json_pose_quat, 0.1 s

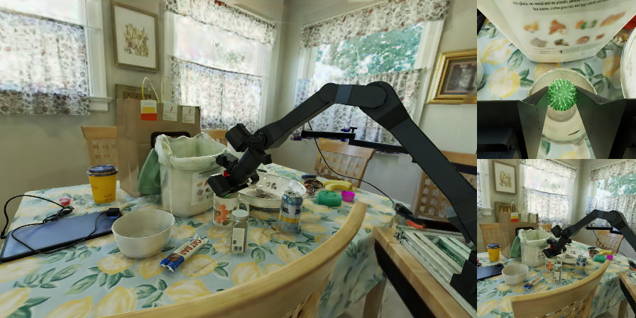R 494 -293 95, 51 -29 -81, -51 -86 0, 30. Camera 365 348 356, 14 -97 -21, -99 -16 7
{"arm": {"position": [0.494, -0.293, 0.095], "rotation": [0.079, 0.918, -0.251, 0.298], "gripper": 0.030}}

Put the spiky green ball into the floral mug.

{"arm": {"position": [0.496, -0.293, 0.091], "rotation": [0.082, 0.916, -0.252, 0.299], "gripper": 0.044}}
